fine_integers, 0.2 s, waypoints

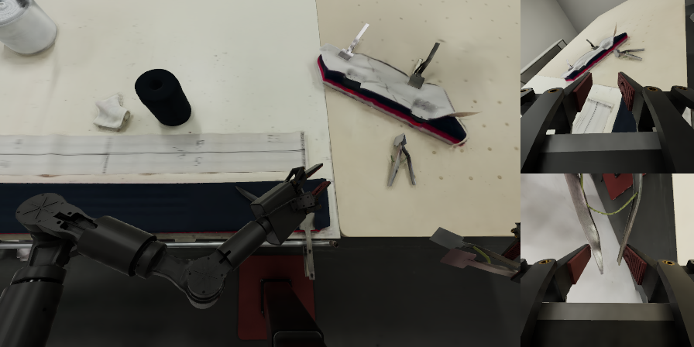R 201 -516 173, -63 -1 -78, 71 -43 -57, 55. L 430 -42 214, 58 -69 -43, -81 -43 -41, 43. Camera 281 125 742, 29 -2 -96, -1 -100 2
20055,-51592,17330,-22542,-14318,7999,5460,43010,-4191,21358,19517,-15469,15388,4338

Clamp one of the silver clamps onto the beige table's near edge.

15950,-46396,13247,-19541,-11133,6559,1406,43004,-4186,21335,19514,-15480,15381,4358
